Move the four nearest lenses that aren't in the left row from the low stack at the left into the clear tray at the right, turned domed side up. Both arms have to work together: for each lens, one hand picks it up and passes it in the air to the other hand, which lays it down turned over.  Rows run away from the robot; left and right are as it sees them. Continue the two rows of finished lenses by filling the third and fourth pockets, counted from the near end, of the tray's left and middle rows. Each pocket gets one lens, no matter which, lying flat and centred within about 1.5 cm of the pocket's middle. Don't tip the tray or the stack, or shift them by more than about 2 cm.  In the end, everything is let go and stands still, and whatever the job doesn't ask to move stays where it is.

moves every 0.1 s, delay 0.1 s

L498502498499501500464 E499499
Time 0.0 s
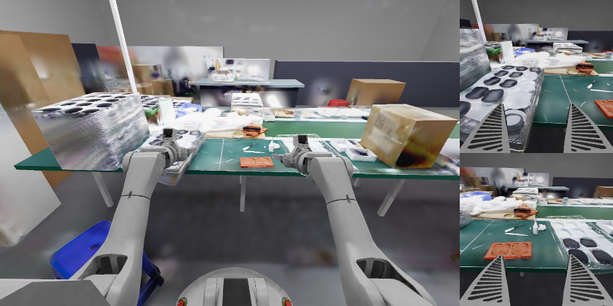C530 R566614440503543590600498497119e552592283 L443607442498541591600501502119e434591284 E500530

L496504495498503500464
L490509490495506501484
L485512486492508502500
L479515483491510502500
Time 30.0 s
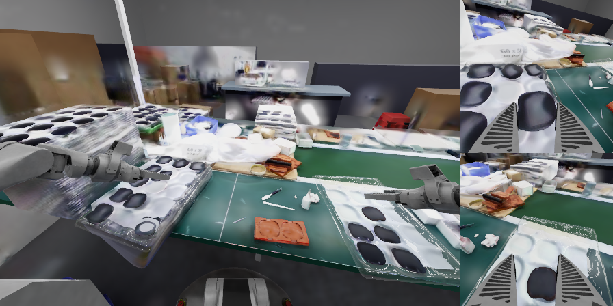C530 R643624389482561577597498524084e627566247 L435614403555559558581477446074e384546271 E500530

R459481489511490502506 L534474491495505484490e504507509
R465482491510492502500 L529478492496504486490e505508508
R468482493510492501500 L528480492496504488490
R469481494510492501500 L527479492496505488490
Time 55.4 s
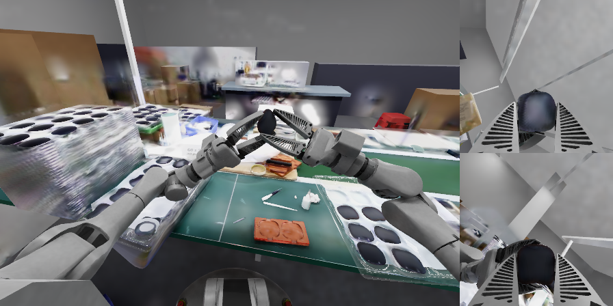C530 R527546372413468537549441564073e603590260 L529547374581442505447422468076e422574300 E500530

R505503499 L497502503500501500509
R510503496 L493503506
R519512499495504499490 L486507509501498505500
R525519503491506499490 L481511509501495509500
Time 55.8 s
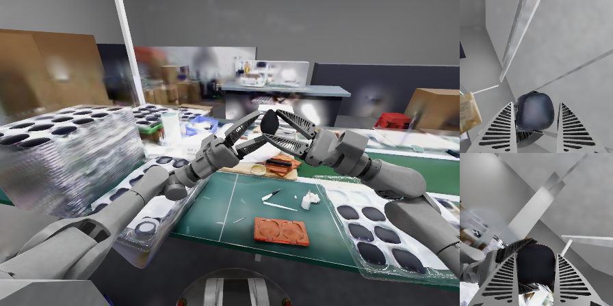C530 R532547372414468540551442564073e605589257 L526548376583444505449421468084e420572300 E500530

R525526506488507499490 L475515506501494512500
R525527508488507499490 L474521500501494514500
R524527509489507499490 L473522497502493514500
R524527510489507499490 L474523495502494514500
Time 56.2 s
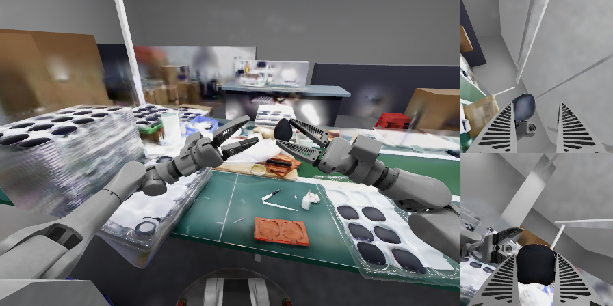C530 R543556376419476553557452567073e610586249 L516554377591460513467414461084e410571293 E500530

R524527510489507500490 L475524494501494514500
R524527509489507499490 L474523493501493514500
R524526509488507499490 L475525491501493514500
R524526510488507499490 L475525492501493514500
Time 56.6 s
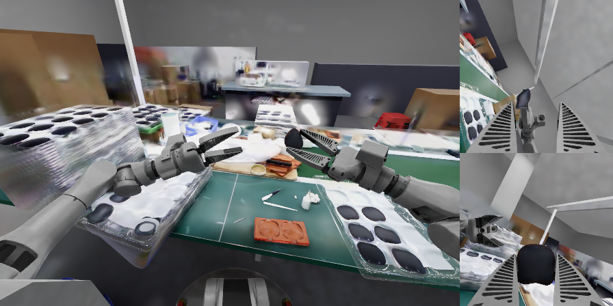C530 R554565381425485564564462567073e612584243 L506563375595478521489411457084e400568282 E500530

R523527510489506499490e503496490 L475524493501494514500
R523526510489506499490e502497492 L475524493501494514500
R524525510489507500490 L475523493502493514500
R525525509489508500490 L475524493502493514500
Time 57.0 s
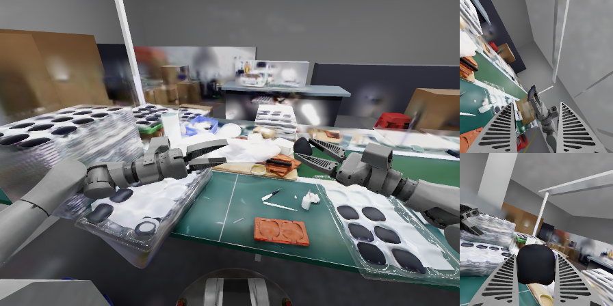C530 R564575386432496573571472565073e615581240 L496571373595497530511412454084e391564270 E500530

R524525509489507499490 L476525492501493514500
R524526509489507499490 L476525492501493514500
R524525510489507499490 L476525491501494514500
R524525510489507499490 L476525491500494513500
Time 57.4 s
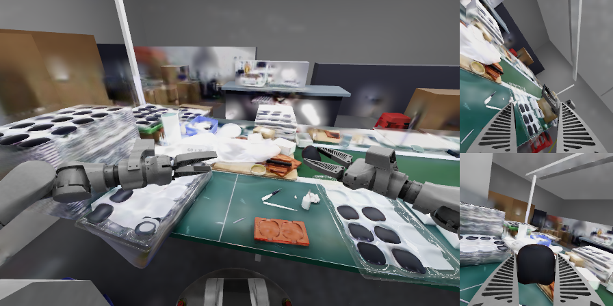C530 R573583391439507579577480561073e617579239 L487579371591512539531417454084e386559260 E500530

R524524510489507499490 L476525492500493513500
R525524510489507499490 L477525491501494514500
R526524510489507499490 L477526490501494514500
R527523511489507499490 L476526491501493514500
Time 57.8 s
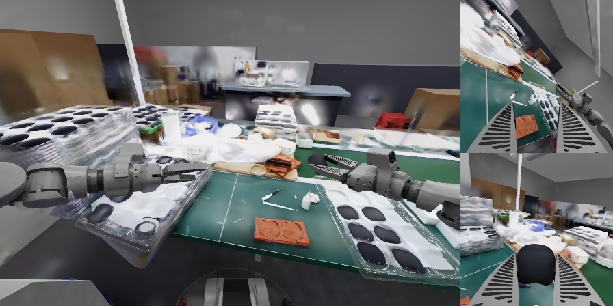C530 R585594395449522583583490554073e620576240 L476588369581531549554428456084e383553248 E500530

R527521512490507499490 L477526491500493513500
R527521513490507499490e502499514 L478525491500494513500
R526522512490507499490e501499516 L477524491501494513500
R526520513490508500490 L477524490501494513500e504506476
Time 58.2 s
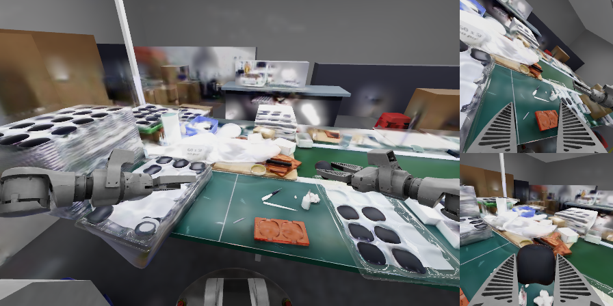C530 R594603399456533583588496548073e621574245 L466595367570543557569439460084e383552239 E500530

R526520512490508500490 L478524490501494513500
R527519513490507499490 L477523491501494513500
R527519513490507499490 L477523491501493513500
R528517514490508499490 L477522491501493513500
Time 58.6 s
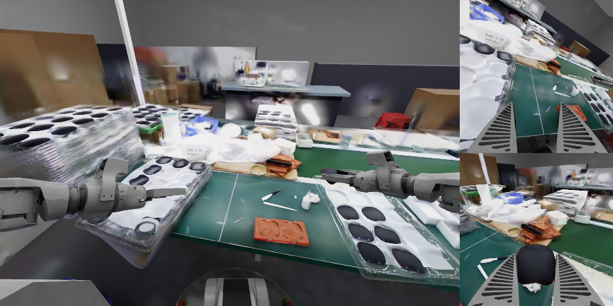C530 R606614404466548581593503537073e622573253 L455606364552555565585458468084e385554230 E500530

R528516514490508499490 L477521492501494513500
R528515515491507499490 L476520493502494513500
R528515515491507499490 L476519493502493513500
R527515515491508499490 L477520493502493512500
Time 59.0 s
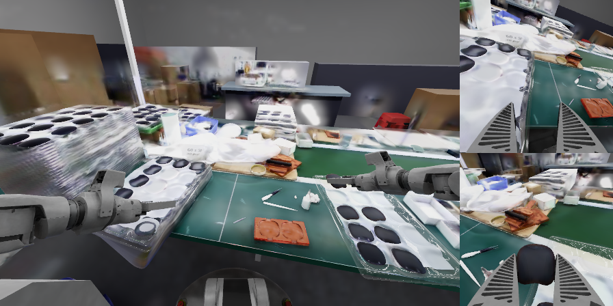C530 R614623408474559576596507528073e622571263 L446613361536562570593474474084e386554224 E500530

R524515514492508499490 L479519493501494512500
R519515512493506499490 L482516494501495510500
R513511509495504499490 L486511496501496507500e505507493
R508508507496504500490 L490508497501497505500e505507494
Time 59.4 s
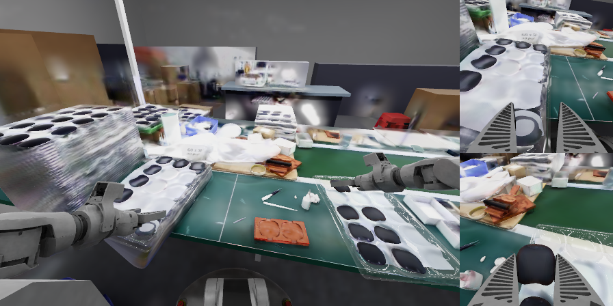C530 R623632412482569570598509517073e619570274 L437620359519565574598491483084e388555219 E500530

R505511504496504500490 L492507498501498504500
R504511503496503499490 L494506498500498503500
R504508503497502499490 L495504499500498503500
R504506503498502499490 L497503499
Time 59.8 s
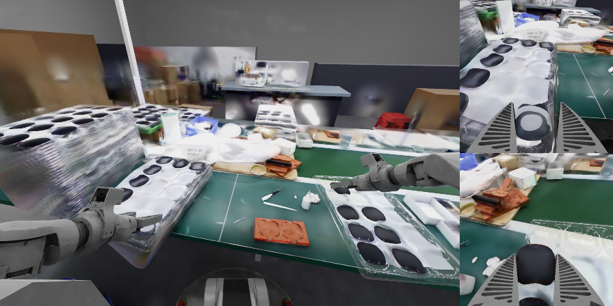C530 R625637413485573567599509512073e617571279 L434623358513565575599497486084e389557218 E500530

R503505501 L497503499500500502500
R502506500498501500490 L497503499
R502507500497501499490 L497503500501499502500
R501506501498501499490 L497503500
